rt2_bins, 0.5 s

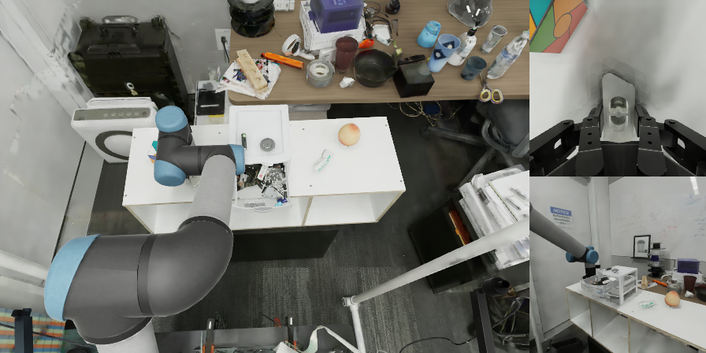R 672 149 322, 0 0 -100, 42 -91 0, 32. Camera 158 -86 1303, 45 0 -89, -1 -100 0

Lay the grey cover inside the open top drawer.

0 127 128 144 128 128 128 254
